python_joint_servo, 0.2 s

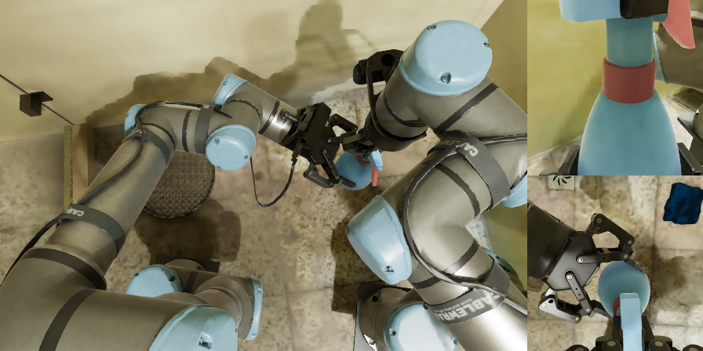R joints -44 -63 -112 -93 92 28, 305 -121 510, 2 4 -100, 30 -95 -3, 16. L joints -90 -87 -130 -85 28 126, 304 -122 391, -28 -89 -37, -96 29 1, 77. Camera 78 -6 1171, 23 10 -97, 13 -99 -7
right.servo_j([-0.774, -1.094, -1.956, -1.629, 1.602, 0.490])
right.gripper.move(0.016)
left.servo_j([-1.579, -1.521, -2.269, -1.489, 0.489, 2.194])
left.gripper.move(0.077)

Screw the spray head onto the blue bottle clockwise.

right.servo_j([-0.791, -1.122, -1.938, -1.647, 1.619, 0.629])
right.gripper.move(0.000)
left.gripper.move(0.038)
